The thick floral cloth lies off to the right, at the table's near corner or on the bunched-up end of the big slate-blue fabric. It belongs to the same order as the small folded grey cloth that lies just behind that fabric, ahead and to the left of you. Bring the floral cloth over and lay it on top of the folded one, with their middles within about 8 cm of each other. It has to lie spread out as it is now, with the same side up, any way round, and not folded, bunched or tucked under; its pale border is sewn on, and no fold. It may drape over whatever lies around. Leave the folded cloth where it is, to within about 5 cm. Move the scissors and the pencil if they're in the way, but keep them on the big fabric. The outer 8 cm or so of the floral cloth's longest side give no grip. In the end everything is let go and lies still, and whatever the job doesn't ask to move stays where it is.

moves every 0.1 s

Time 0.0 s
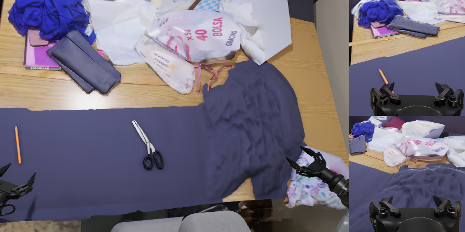C566 R689740308454554571584500555090e682722179 L437777285528558576595498467090e449743147

R510507497498500499478
R519514494496501498478
R531522491493502497484e500473503
R536526489492502496500e500466506
R546533485489503495500
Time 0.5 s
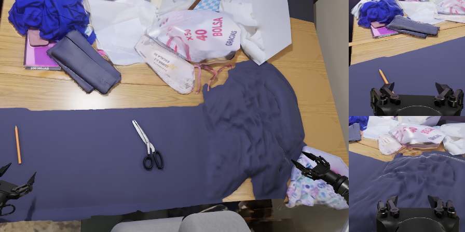C566 R699747305457560567584500554069e683715181 L437777285528558576595498467090e449743147

R550535483489503495500
R552538484488503495500e508476523
R553540484488503495500e509475528
R555542482487503494500
R555542482487503495500
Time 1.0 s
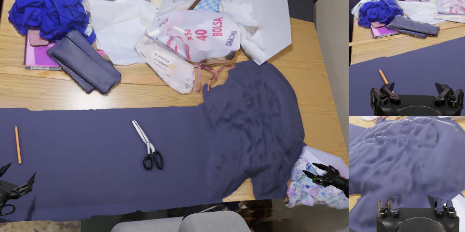C566 R729766296469578555587500549069e687705194 L437777285528558576595498467090e449743147

R551539485488503495500
R550538486488503495500e512496541
R544534488490502496500e511497541
R541533487490502496500
R532527490492502497500
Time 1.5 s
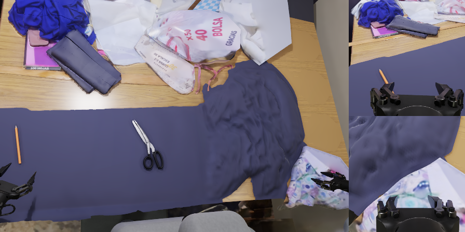C566 R753783289479589541589500545069e691706211 L437777285528558576595498467090e449743147

R526522494494502498500
R513512498497501499500
R503505501e501499508
Re500496503
R502501497
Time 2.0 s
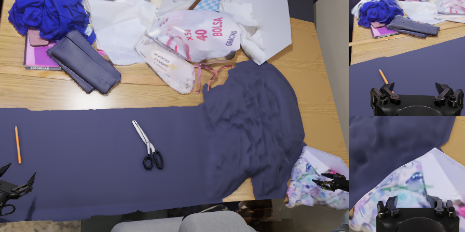C566 R757787288480590538590501544069e693708217 L437777285528558576595498467090e449743147

R502499498
hold
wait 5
R500502501
R499505502
R498507502
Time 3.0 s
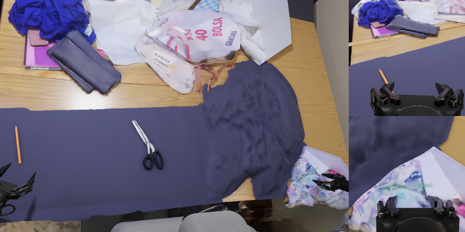C566 R758787288481591538590500544069e693708217 L437777285528558576595498467090e449743147

R498505501
R498505502e499494505
R498506503e499494505
R499509497497499499500
R499506499
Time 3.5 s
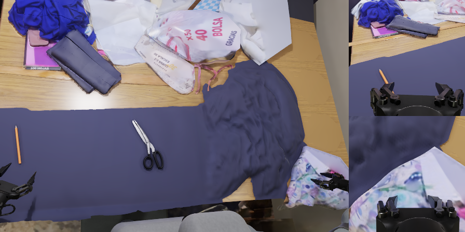C566 R758790289481591538589500545069e693707219 L437777285528558576595498467090e449743147

R498506500
R499506500
R497507501
R497506502e499496505
R497506502e499495506
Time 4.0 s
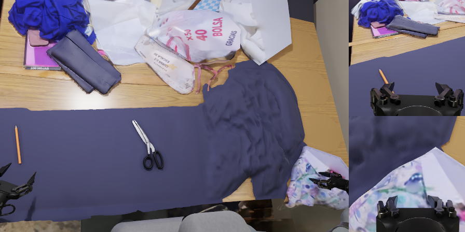C566 R757791290481590539589499545069e692706219 L437777285528558576595498467090e449743147

R500508497
R500507498
R499508499
R498509500
R497509501
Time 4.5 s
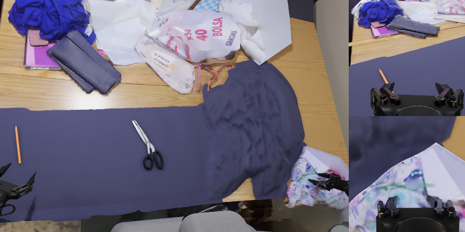C566 R758794289482591538590499545069e692706220 L437777285528558576595498467090e449743147

R497509501
R497510501
R497511501e500499506
R497512501e500499507
R500500500500500500500
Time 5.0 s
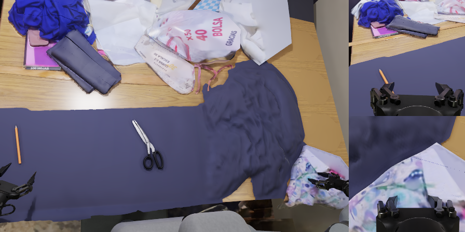C566 R758795290482590539590499545069e692705221 L437777285528558576595498467090e449743147

R500500500
hold
R499503500
R499502500500500500460
R499502500500500500460
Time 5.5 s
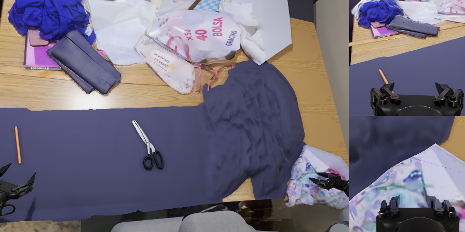C566 R758794291482590540590498544058e692705221 L437777285528558576595498467090e449743147

R498504499499500501460
R497506499499499501462
R497506499499499501473
R498505499499500501480
R498504499499500500481
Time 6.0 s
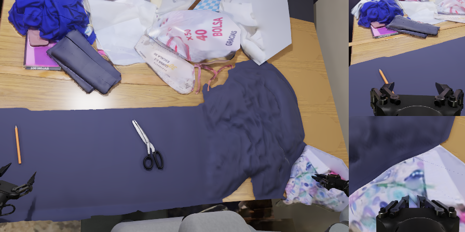C566 R758794291482590540590498545020e692705221 L437777285528558576595498467090e449743147

R498503499499500500481
R498502499499500501481
R498501499
R499502500
R499502500
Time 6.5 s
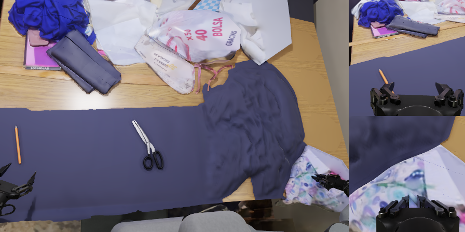C566 R758795290482590540590499544020e692705221 L437777285528558576595498467090e449743147

R499502500
R499502500
R499502500
R499502500
R499502500
R497492500499498500490
R496482500499495500490
R495473502500494501490
R497469504500495500490
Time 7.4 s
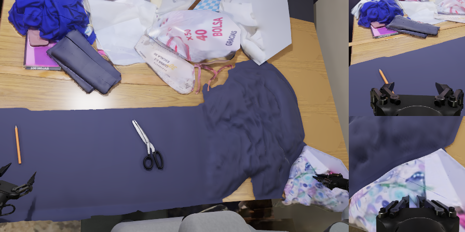C566 R756790290479591536587500549019e692705222 L437777285528558576595498467090e449743147

R492467507500494500490
R486464508501492500490
R484464502498492498490
R481465501497492498487
R475467507499492499500e480458514
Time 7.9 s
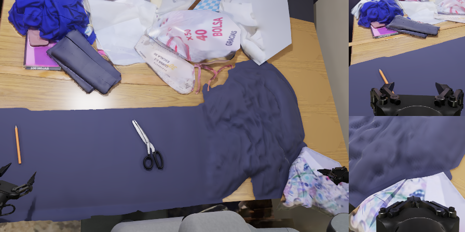C566 R748775294474590535580500560000e687690228 L437777285528558576595498467090e449743147

R500500500500500500500
R500500500500500500500
R495500501
R496492504
R500494503
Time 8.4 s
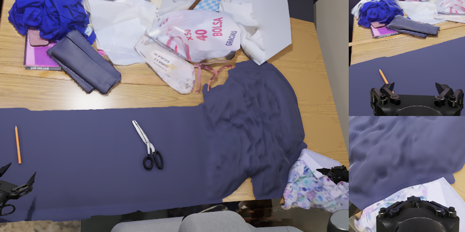C566 R745773295472590534578501562000e685686230 L437777285528558576595498467090e449743147

R500496502
R500496502
R501496502
R501496501
R500497501
hold
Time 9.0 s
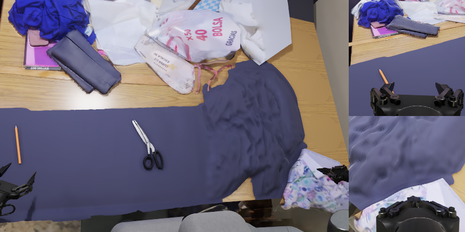C566 R745772295473590534578500562000e685685230 L437777285528558576595498467090e449743147

hold
hold
hold
R500502499e500501499
R499506495498498500500e501502497
R498512490496496499500e503505494
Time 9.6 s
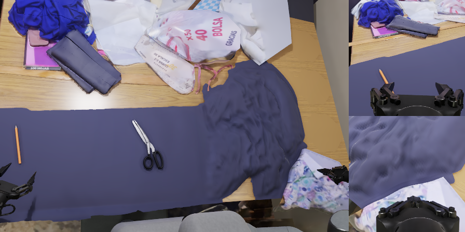C566 R745773293473591532577500564000e685686230 L437777285528558576595498467090e449743147

R496518487494494498500e504508491
R494521487494492498500e505510489
R495521488494491497500e506512488
R498521488493490496500e506514488
R500519492494489494500e506515488
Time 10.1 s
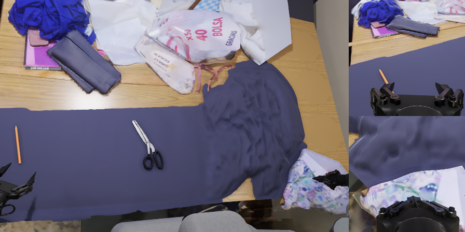C566 R746782284478596515567504574000e687690225 L437777285528558576595498467090e449743147

R502516495494488493500e506515489
R505512498495488492500e506516490
R508509502496489492500e506517492
R510505505497489492500e505516494
R510502508497490492500e504514496
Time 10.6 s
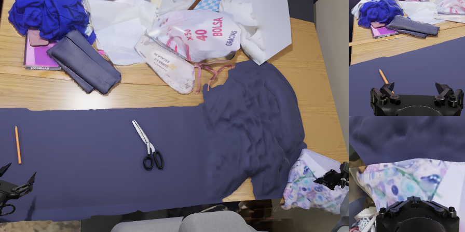C566 R752786281493600501551502586000e690697220 L437777285528558576595498467090e449743147

R509500508498492493500e503512496
R506500508499495495500e503509497
R503501505500497497500e502506498
R500501503e501503499
R499502502
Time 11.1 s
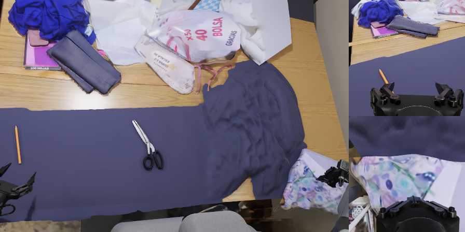C566 R755785283500600500546500589000e691700219 L437777285528558576595498467090e449743147

R500502501
R500502501
R499502500
hold
hold
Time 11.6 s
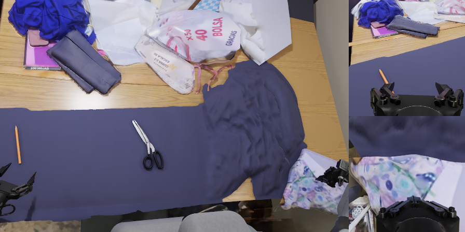C566 R755786284500600500546500589000e691700219 L437777285528558576595498467089e449743147

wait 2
R501502500500500500540
R501505500500500500540
R500505500500500500540e497488506
R500505500500500500526e496484508
R503504493497500499514
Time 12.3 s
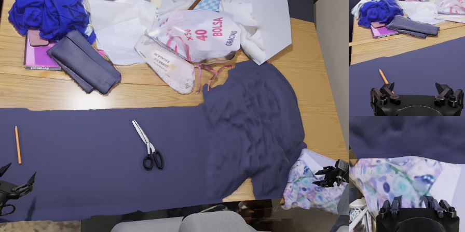C566 R755788285499600501546499589051e690697221 L437777285528558576595498467089e449743147

R502503495498500499506
R501504499
R501505499e496487509
R501504499e495484511
R503503492497500499500
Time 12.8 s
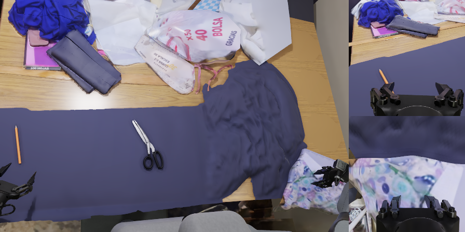C566 R755790285499600501546499589054e689694223 L437777285528558576595498467089e449743147

R502504495
R501504498
R501504499e497491508
R500506499e496490510
R503505494
